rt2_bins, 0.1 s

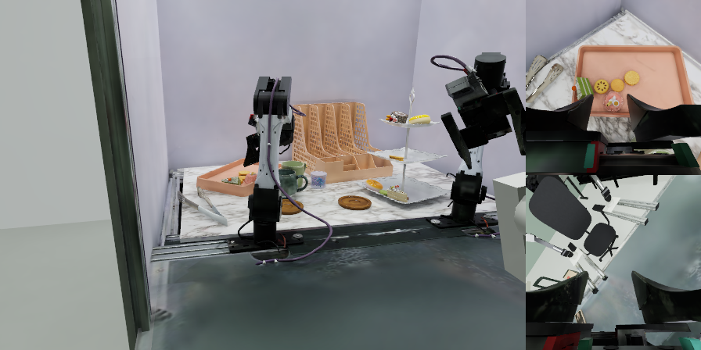R -282 -91 297, -76 56 -34, 65 61 -45, 88. L 452 263 107, 59 68 -44, 76 -66 0, 68. Camera -875 492 478, 93 -19 -30, -20 -98 0

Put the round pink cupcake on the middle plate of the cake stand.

0 128 128 128 128 128 128 0 129 127 128 126 128 128 53
